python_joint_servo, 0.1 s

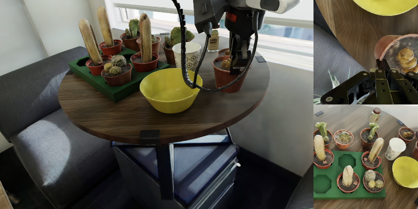R joints -26 42 -8 -66 16 111 14, 682 -352 112, 13 12 -98, 77 62 17, 4. Camera 229 -578 379, 52 62 -59, 71 -70 -11
arm.servo_j([-0.446, 0.738, -0.133, -1.159, 0.285, 1.939, 0.248])
arm.gripper.move(0.004)

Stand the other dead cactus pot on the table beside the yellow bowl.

arm.servo_j([-0.469, 0.765, -0.111, -1.161, 0.322, 1.987, 0.200])
arm.gripper.move(0.000)
